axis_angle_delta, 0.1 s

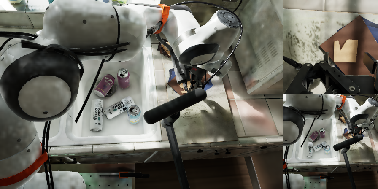R 404 -491 67, -3 -4 -100, 100 8 -3, 70. Camera 29 -212 740, 42 -11 -90, -1 -99 11

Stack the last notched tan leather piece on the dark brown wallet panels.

position: 0.5 -0.7 -3.1; rotation: 0.22 -0.87 0.43 1.5; gripper: 7.0
